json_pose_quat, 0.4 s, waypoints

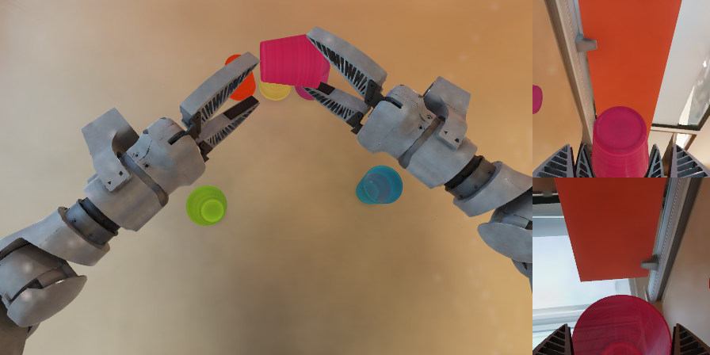R 554 -30 254, 70 71 -8, -11 -1 -99, 81. L 514 64 260, 70 -71 -7, 11 1 99, 80. Camera 298 61 626, 23 -5 -97, -4 -100 4
{"right": {"position": [0.554, -0.030, 0.254], "rotation": [0.637, -0.669, 0.303, -0.234], "gripper": 0.081}, "left": {"position": [0.514, 0.064, 0.260], "rotation": [0.641, 0.665, 0.304, 0.232], "gripper": 0.080}}

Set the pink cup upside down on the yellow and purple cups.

{"right": {"position": [0.555, -0.033, 0.254], "rotation": [0.636, -0.668, 0.306, -0.236], "gripper": 0.076}, "left": {"position": [0.551, 0.032, 0.254], "rotation": [0.639, 0.666, 0.305, 0.235]}}
